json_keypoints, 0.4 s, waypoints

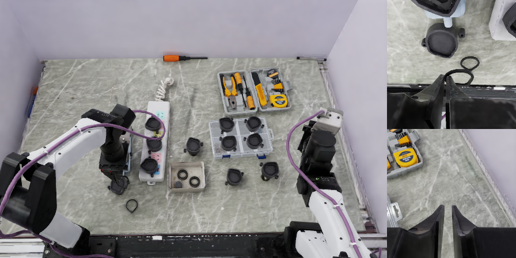R 305 -380 164, 88 -37 -29, -37 -93 7, 10. L 202 209 82, -1 4 -100, -5 -100 -4, 4. Camera -160 -4 976, 51 -2 -86, -1 -100 1
{"right": {"points": [198.6, -335.3, 198.5, 310.1, -365.9, 163.0, 298.9, -394.1, 165.1]}, "left": {"points": [202.7, 204.6, 201.7, 201.0, 197.0, 81.4, 202.1, 220.8, 82.2]}}

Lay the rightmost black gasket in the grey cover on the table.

{"right": {"points": [198.5, -335.4, 198.2, 310.1, -366.4, 163.2, 299.0, -394.1, 165.2]}, "left": {"points": [218.3, 216.7, 186.0, 219.3, 215.6, 65.6, 225.0, 234.8, 67.1]}}
